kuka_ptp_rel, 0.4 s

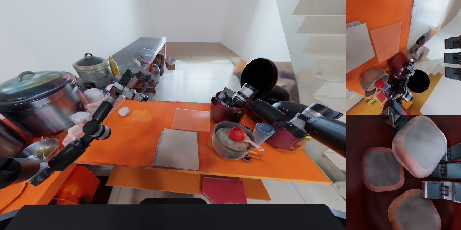R joints -25 51 35 -51 -1 55 84, 820 -386 109, -13 51 -85, -33 79 52, 40, tips -105 -55 138, -125 -131 131, -90 -137 130, -55 -137 109. L joints -106 -43 -70 112 -121 19 -136, 574 137 370, -5 -79 -61, 100 -2 -5, 114, tips -111 43 144, -160 173 129, -136 196 129, -107 213 120. Torso joints 16. Base. Camera 37 1 686, 75 0 -66, 0 -100 0

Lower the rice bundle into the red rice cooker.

R: PTP_REL {A1 0.39, A2 -0.57, A3 -0.23, A4 -1.91, A5 0.83, A6 1.56, A7 -0.56}
R: GRIP(80.9)
R: SET_thumb({thumb_x -3.2, thumb_y 1.1, thumb_z 0.3})
R: SET_index({index_x -11.5, index_y -14.6, index_z 6.6})
R: SET_middle({middle_x -18.7, middle_y -25.2, middle_z 8.6})
R: SET_ring({ring_x -27.4, ring_y -39.5, ring_z 11.7})
L: GRIP(113.7)
